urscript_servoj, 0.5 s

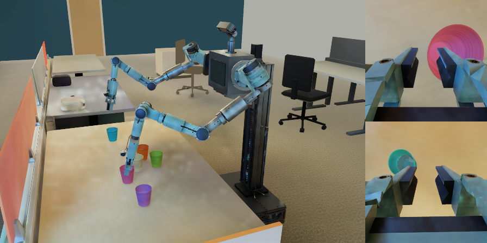R joints 148 -69 -68 -65 17 116 -22, 736 -432 204, 22 17 -96, 29 -95 -10, 25. L joints 34 91 -80 -59 -21 94 -15, 752 276 88, 23 -17 -96, -25 -96 11, 25. Torso joints 610. Base. Head 0 51. Camera 975 1739 884, -32 -88 -34, -94 34 0
servoj([2.5809, -1.1995, -1.1938, -1.1273, 0.2986, 2.0240, -0.3810]) # right
rq_move(172) # right
servoj([0.5869, 1.5899, -1.3972, -1.0327, -0.3691, 1.6409, -0.2550]) # left
rq_move(171) # left
set_torso([0.610])
set_base([0.000, 0.000, 0.0000])
set_head([0.0000, 0.8899])

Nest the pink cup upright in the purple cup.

rq_move(166) # right
servoj([0.5869, 1.5899, -1.3972, -1.0318, -0.3691, 1.6407, -0.2538]) # left
rq_move(205) # left
